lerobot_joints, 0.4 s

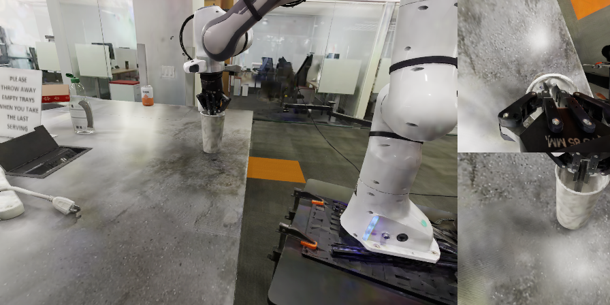R joints 3 5 -12 -124 -11 129 -86, 538 -116 125, -3 -17 -99, -99 13 0, 15. Camera 148 643 358, 36 -84 -39, -91 -42 5
{"j1.pos": 3.3, "j2.pos": 5.3, "j3.pos": -12.3, "j4.pos": -123.7, "j5.pos": -10.5, "j6.pos": 128.7, "j7.pos": -86.0, "grip.pos": 16}

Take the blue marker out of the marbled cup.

{"j1.pos": -0.2, "j2.pos": 0.3, "j3.pos": -13.4, "j4.pos": -116.4, "j5.pos": -0.7, "j6.pos": 116.8, "j7.pos": -97.2, "grip.pos": 0}
